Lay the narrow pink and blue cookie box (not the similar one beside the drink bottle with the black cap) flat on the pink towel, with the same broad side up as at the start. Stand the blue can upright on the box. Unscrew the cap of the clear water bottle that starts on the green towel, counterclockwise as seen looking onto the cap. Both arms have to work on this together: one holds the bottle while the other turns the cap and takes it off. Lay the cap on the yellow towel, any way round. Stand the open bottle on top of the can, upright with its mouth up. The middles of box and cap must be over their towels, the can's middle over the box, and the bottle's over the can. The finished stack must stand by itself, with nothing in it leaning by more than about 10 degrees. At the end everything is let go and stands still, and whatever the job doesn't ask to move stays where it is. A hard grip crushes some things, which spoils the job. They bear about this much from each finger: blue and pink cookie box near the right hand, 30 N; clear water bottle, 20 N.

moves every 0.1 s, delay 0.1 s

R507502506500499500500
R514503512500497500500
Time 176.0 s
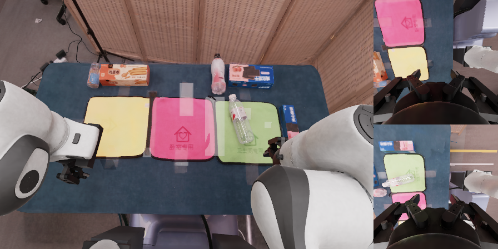C570 R556635266498600496495496400085e550548151 L433636274499600496492496400085e425548159

R530507525500494500500
R545511536500491499500
R560517549499488499500
R568521557498486499500
R572524562497485499500
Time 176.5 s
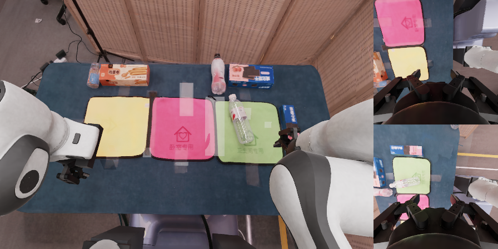C570 R567635275498600501504501400085e551546159 L433636274499600496492496400085e425548159

R573525564497485498500
R573525565497485498500
R572524564497485497500
R568522561497486497500
R564521558498486498500
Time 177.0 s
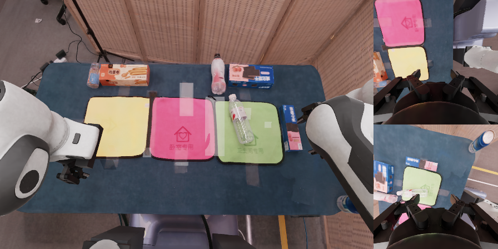C570 R595642298499600501523501403085e557541189 L433636274499600496492496400085e425548159

R553518550498488499500
R545516544499490500500
R533513534499493501500
R524511526499494501500
R515508517499496501500
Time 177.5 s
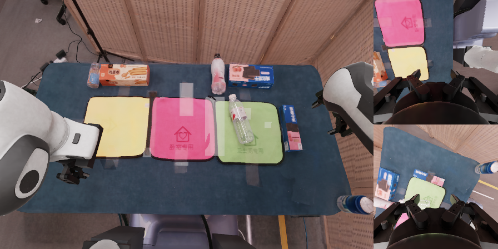C570 R610646312501600500534500406085e561544208 L433636274499600496492496400085e425548159

R508506510499497501500
R503504506
R502504503
R501504503
R501505502
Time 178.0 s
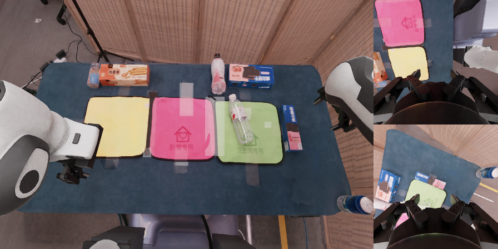C570 R612647314502600500535500406085e562545211 L433636274499600496492496400085e425548159

R502505502
R502504501
R502503501
hold
hold
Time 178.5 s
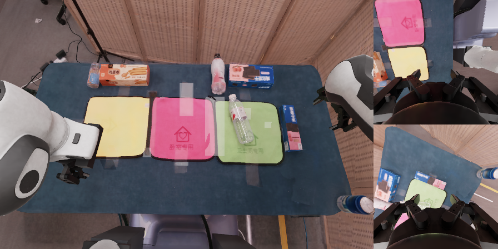C570 R613648314500600499536499407085e562545213 L433636274499600496492496400085e425548159

R499498499
R499498499
R499498499
R499499499
R499499499
R499499499
R499499499
R499499499
R499499499
R499499499
R499499499
R499499499
R499499499
R499499499
R499502500501494500500
R500505502501488500500
R500511505501479500500
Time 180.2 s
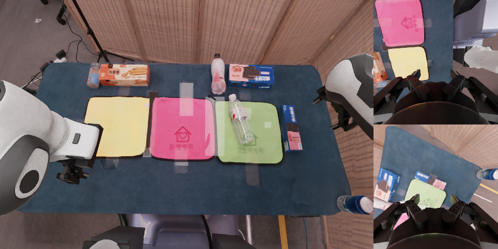C570 R613648315500600499541499409085e562546214 L433636274499600496492496400085e425548159

R501516508500472500500
R502524512500467500500
R504530515500464500500
R506536518501462499500
R507540520501461499500
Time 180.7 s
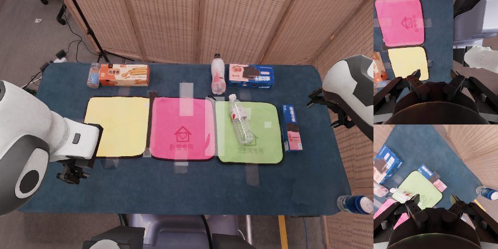C570 R612652315499600499571500430085e562547216 L433636274499600496492496400085e425548159

R508543520501461499500
R508546521501461499500
R508552520501462499500
R507558520502463499500
R506559517501471499500
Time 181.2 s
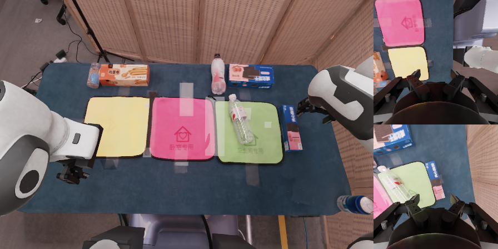C570 R613666319499600499597501474085e565551224 L433636274499600496492496400085e425548159

R506557515501478499500
R505546512501485499500
R504535512502490499500
R504521511502494499500
R504511511502497499500
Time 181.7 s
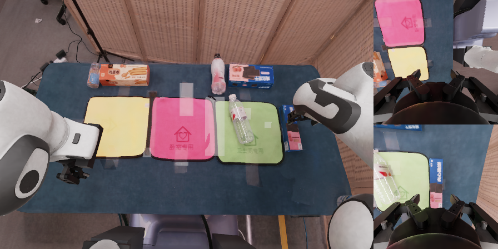C570 R613682320499600498600501499085e568556232 L433636274499600496492496400085e425548159

R503506510
R503505510
R503506509
R503506508
R503507507
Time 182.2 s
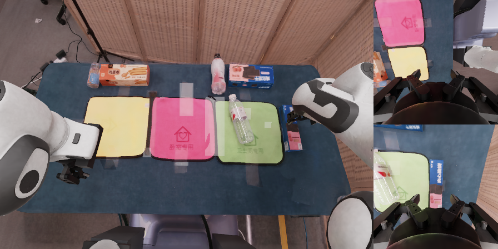C570 R613683321499600499600501500085e568557233 L433636274499600496492496400085e425548159

R503507506
R502505504
R501502502
hold
R500498500
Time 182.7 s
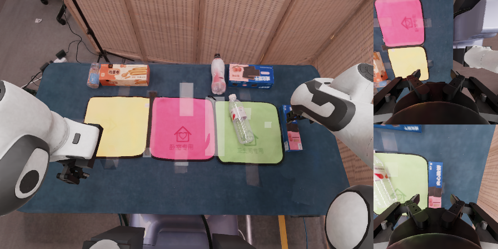C570 R614685323500600499600500501085e569558235 L433636274499600496492496400085e425548159

R499497499
R499498498
R499498498
R499498498
R499498498
R499498498
R499498498
R499498498
R499498498
R499498498
R499498498
R499499498
R499499498
R499500497
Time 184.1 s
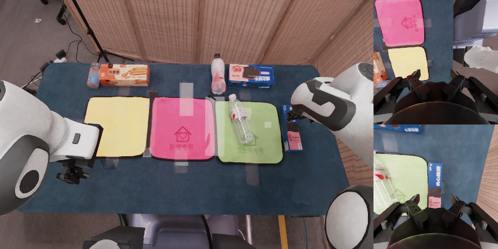C570 R614685324500600500600500501085e569558235 L433636274499600496492496400085e425548159

R499500497
R499500497
R499500498
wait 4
R500509500
R499518500500499500500
R499534501
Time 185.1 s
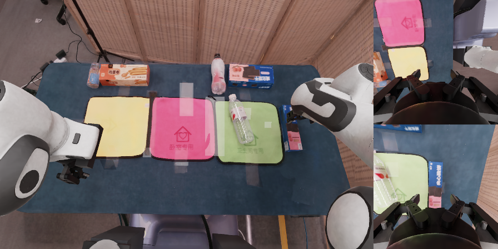C570 R614685323500600499600500501085e569558235 L433636274499600496492496400085e425548159

R500548503501498500500
R503553506
R505553507
R505544508
R505534510
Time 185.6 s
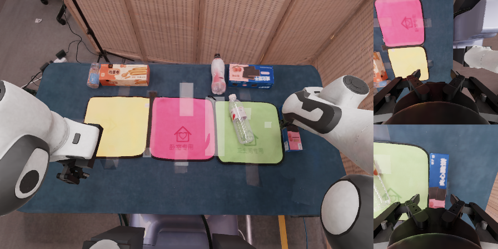C570 R612697320500600498600500503085e571562239 L433636274499600496492496400085e425548159

R505522512
R505514513
R505510514
R506508513
R506508513
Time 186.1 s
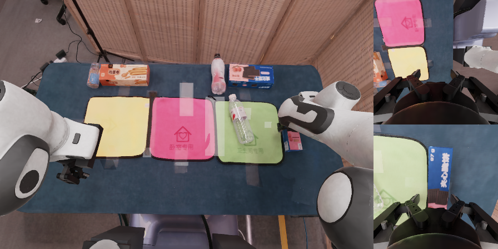C570 R612703320500600498600500503085e572565241 L433636274499600496492496400085e425548159

R506507512
R505508512502500500460
R505508511502500500460
R504508510501500500460
R503508509501500500474
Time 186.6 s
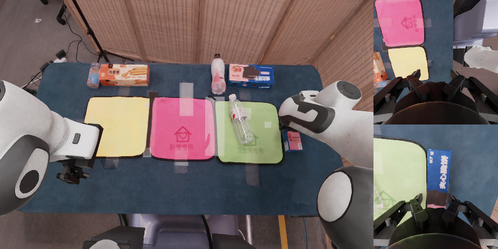C570 R613703321500600499600500503062e572565241 L433636274499600496492496400085e425548159

R503507507501500500491
R502507505
R502507504
R502507504
R501507504
R501506503
R501506503
R501506503
R501499503
R501491503
R500474503
R498458502
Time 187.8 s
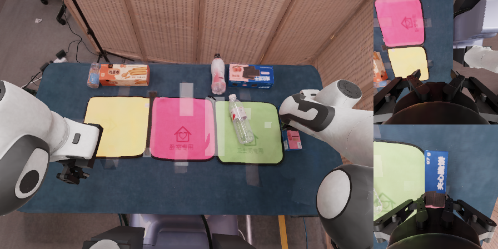C570 R614703323500600500600500503045e572565242 L433636274499600496492496400085e425548159

R491444499
R483434495
R477436492
R473444489
R475460486497501498500
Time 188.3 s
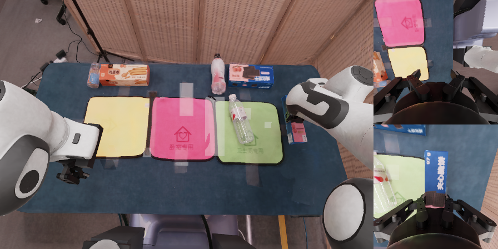C570 R611687327498600502600502504045e570560237 L433636274499600496492496400085e425548159

R479473483497502498500
R486484482496502498500
R492489482496502498500
R496491483497502498500
R497490484497502497500
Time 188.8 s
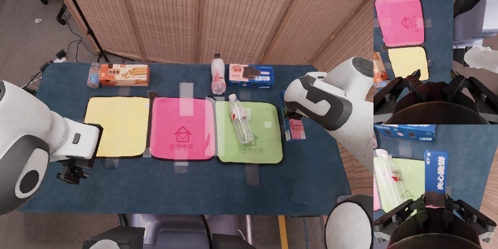C570 R606681327498600502600502504045e567556232 L433636274499600496492496400085e425548159

R497490485497502497500
R497489487498502498500
R497491490
R498494494
R500498497
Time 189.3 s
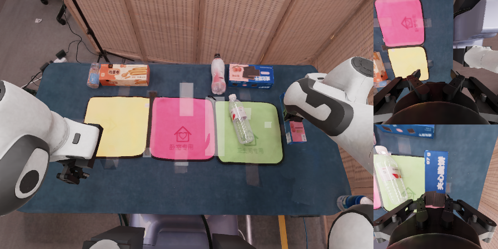C570 R605679323500600500600500503045e566554230 L433636274499600496492496400085e425548159

hold
R502503502
R502503503
R502503503
R501503503
R501503503
R501503503
R501503503
R501503503
R501502504
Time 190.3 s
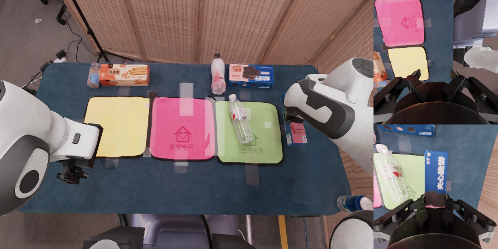C570 R605678322500600500600500502045e566554229 L433636274499600496492496400085e425548159

R502501504
R502500504
R501499504
R501499502
hold
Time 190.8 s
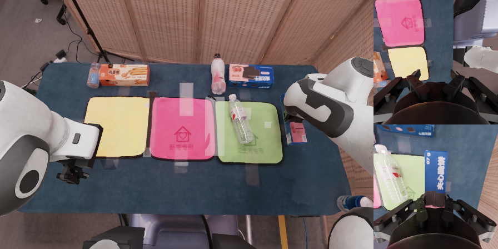C570 R605678323500600500600500502045e566554230 L433636274499600496492496400085e425548159

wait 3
R491500500
R482501500
R461501499
R444501498
R426501496
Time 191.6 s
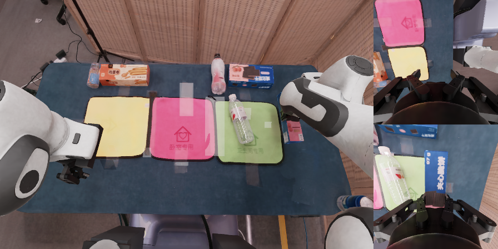C570 R600679324500600500600500502045e564554230 L433636274499600496492496400085e425548159

R416498493
R412495490
R412492487
R415491486
R417492486
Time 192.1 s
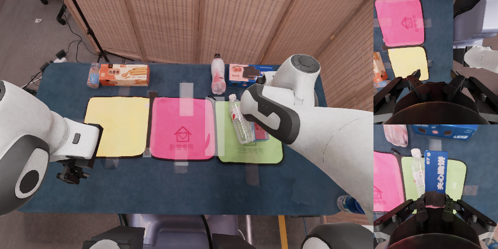C570 R568681326500600499600500503045e556553229 L433636274499600496492496400085e425548159

R419493487
R419494488
R419494489
R420495490
R420495492
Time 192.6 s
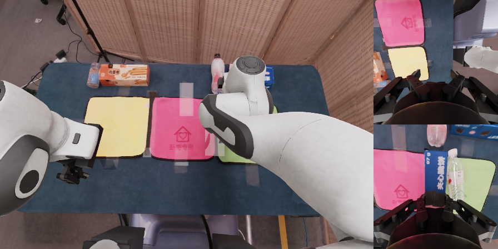C570 R535681324500600499600500503045e548552228 L433636274499600496492496400085e425548159

R421495495
R422503498
R423512500
R438532502
R453549503
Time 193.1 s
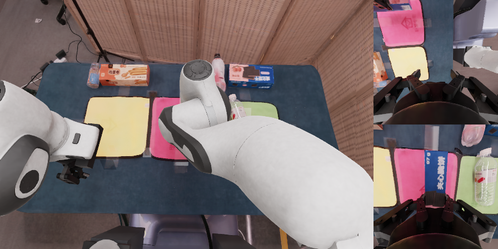C570 R501681321500600501600500503045e539554230 L433636274499600496492496400085e425548159

R474555505
R489556506
R497543507
R500530507
R500518506
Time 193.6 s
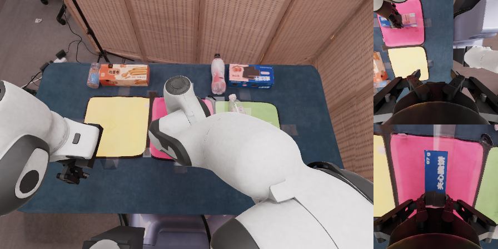C570 R494699321500600499600500503045e534562239 L433636274499600496492496400085e425548159

R499510505
R499504504
R499504503
R499504503
R499504503
R499504503
R499504503
R499503502
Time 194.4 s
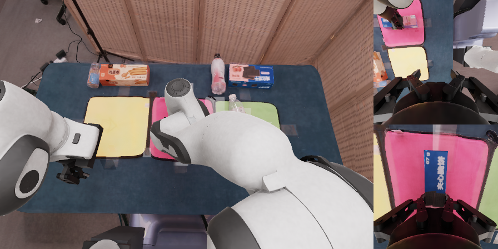C570 R494703322500600499600500503045e534565242 L433636274499600496492496400085e425548159

R500503502
R500503501
R500503501
R500503500
R500503500500500500540
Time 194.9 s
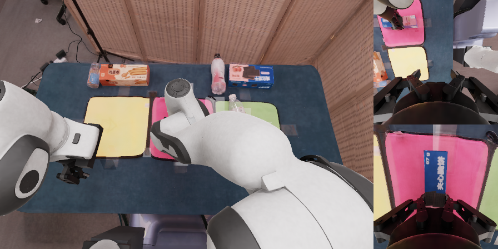C570 R494703322500600500600500502045e533565242 L433636274499600496492496400085e425548159

R500502500500500500540
R500502500500500500540
R501501499499500500528
R501488499499500500515
R501475500
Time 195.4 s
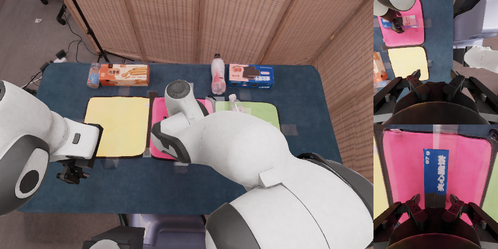C570 R494705322500600500600500502084e533565242 L433636274499600496492496400085e425548159

R503452498
R505431494
R519415484498503500500
R532407475498505500500
R552421461498510501500
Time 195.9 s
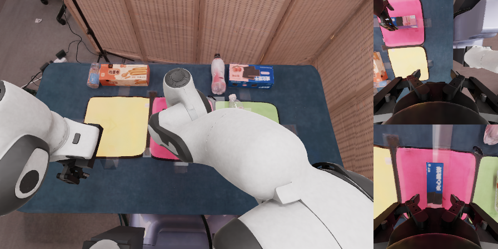C570 R495690326501600502600499501085e536560237 L433636274499600496492496400085e425548159

R568440448497513501500
R580465438497515501500
R585482434497516502500
R584491433497516502500
R581493436499516503500
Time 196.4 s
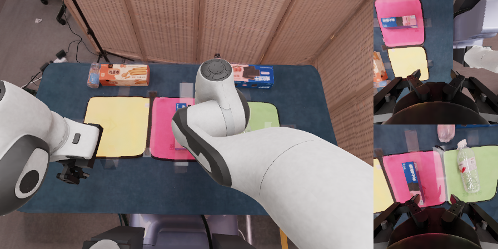C570 R521673316502600501598498482085e545547219 L433636274499600496492496400085e425548159

R578492439500515503500
R577491440500515503500
R576490441501515503500
R574490442501515504500
R573491443501515504500
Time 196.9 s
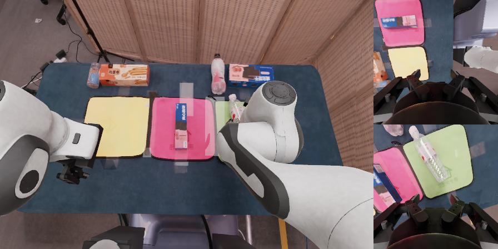C570 R554673300503600499592497460085e552542205 L433636274499600496492496400085e425548159

R572492443502515503500
R572492444502515503500
R571493445502514502500
R571494446501514502500
R570494447501514501500
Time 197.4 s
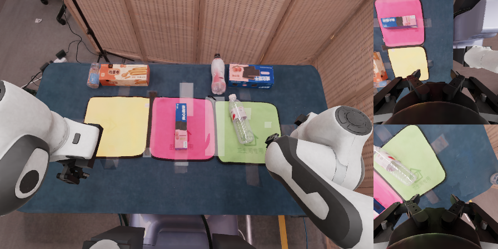C570 R590672283501600499579498438085e557541193 L433636274499600496492496400085e425548159

R569495448501514502500
R567495449501513502500
R567495451501513502500
R567494454502513502500
R569495457501514502500
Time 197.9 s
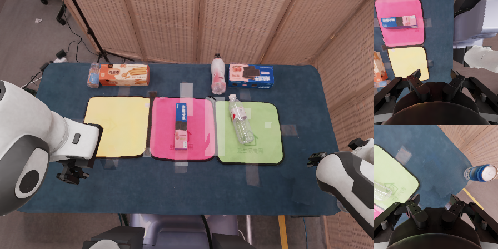C570 R618671267501600499565499424085e561541190 L433636274499600496492496400085e425548159

R570497459500514502500
R567500462499513502500
R563503466499512503500
R549505473499510504500
R538506480499508505500
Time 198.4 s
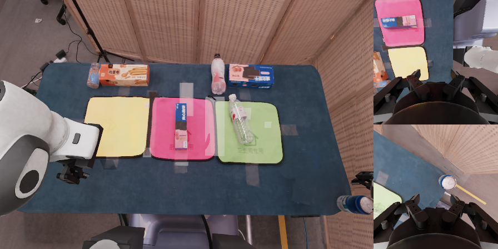C570 R647668252504600501548499412085e565542191 L433636274499600496492496400085e425548159

R526505486499506505500
R518504489500504505500
R507503494501502505500
R498502497501500506500
R492502499501499506500
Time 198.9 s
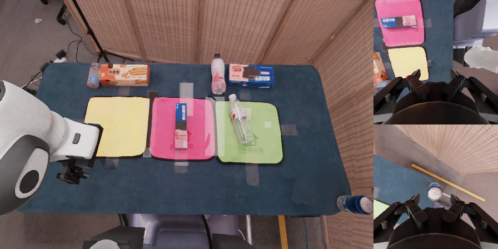C570 R660669246505600498540497408085e570543198 L433636274499600496492496400085e425548159

R489501500502499506500
R488501500502499506500
R488501500502498506500
R490500500502498504500
R494499500
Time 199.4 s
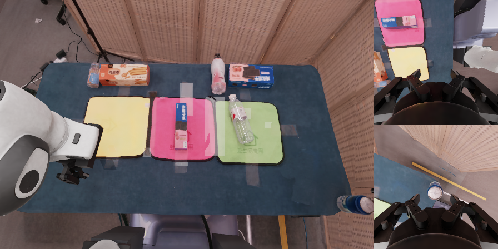C570 R659670246501600499541499409085e571543199 L433636274499600496492496400085e425548159

R496499500
R497499499
R497498500
R497498500
R497498500
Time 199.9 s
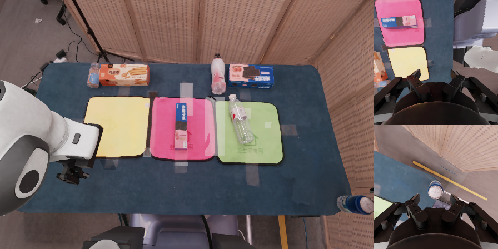C570 R658670246500600500541500409085e571543198 L433636274499600496492496400085e425548159

R497498500
R497498500
R497499500
R498499500
R498500499
R498500499
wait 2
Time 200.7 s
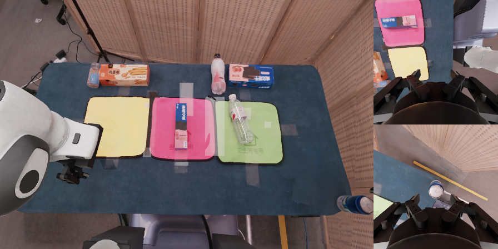C570 R658669246500600500541500409085e570543198 L433636274499600496492496400085e425548159

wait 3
R501510499
R501520498
R502538497
R504553497
R507558497
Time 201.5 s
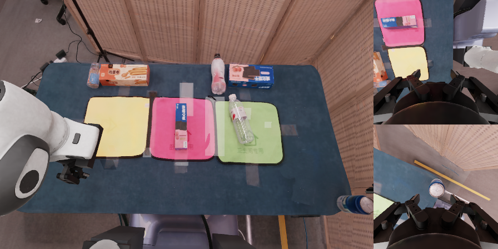C570 R655674246499600503541503409085e572544200 L433636274499600496492496400085e425548159

R510557497497500499500
R511547499496500498500
R512537500497500498500
R512524502498500498500
R513515503
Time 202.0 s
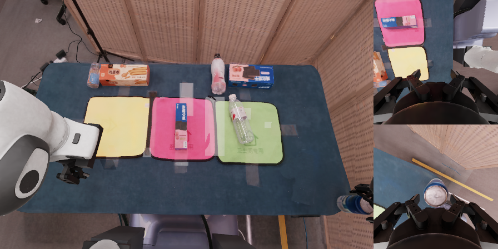C570 R654689244498600501540502409085e577547209 L433636274499600496492496400085e425548159

R514509503
R514507503
R513506503
R512506502
R511506502499499498460
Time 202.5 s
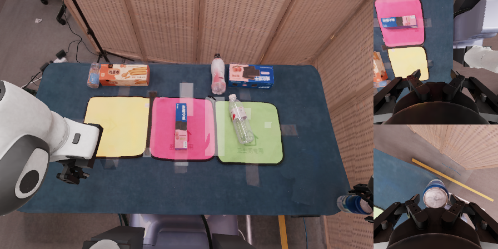C570 R655690245499600501540502409085e578548210 L433636274499600496492496400085e425548159

R508506501498500499460
R506505501499500499460
R505504501499500499460
R503504500499500499460
R503504500499500499460
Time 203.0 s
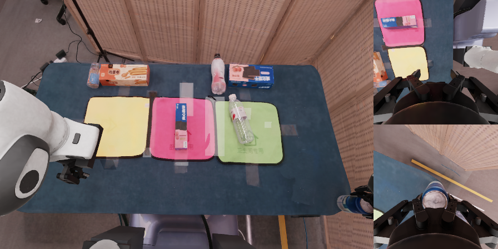C570 R657690245499600501541501409061e578549212 L433636274499600496492496400085e425548159

R503504500499500499460
R503504500
R503504500
R502504500
R501504500
R501497499
